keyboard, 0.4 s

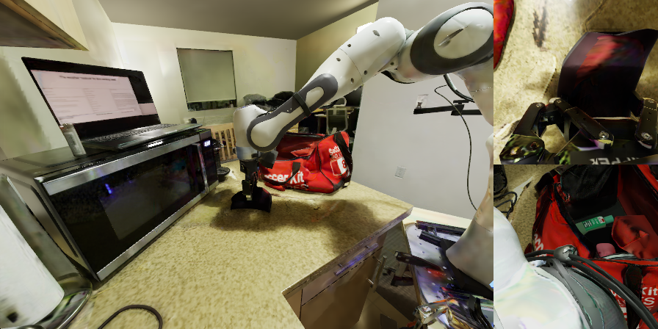R -1 372 577, 3 100 -2, -28 -2 -96, 78. Camera 408, -2 37 93, 100 7 0

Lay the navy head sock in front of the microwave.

> a1 f5 x40
